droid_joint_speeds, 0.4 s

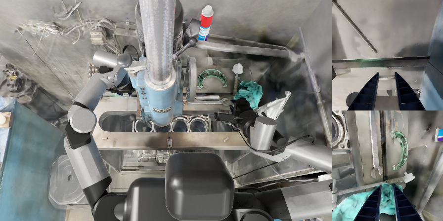R joints 55 -117 -60 -143 132 -48 86, 427 -253 101, 71 11 -69, 70 -2 72, 21. L joints -101 52 -92 -52 -69 -84 -111, 503 237 37, 1 -2 -100, 0 -100 2, 30. Camera 27 48 1048, 36 -1 -93, 0 -100 0

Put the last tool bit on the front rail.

[0.00, 0.00, 0.00, 0.00, 0.00, 0.00, 0.00, 0.79, -0.25, 1.01, -0.22, -1.72, -0.14, 0.32, -0.68, 0.83]
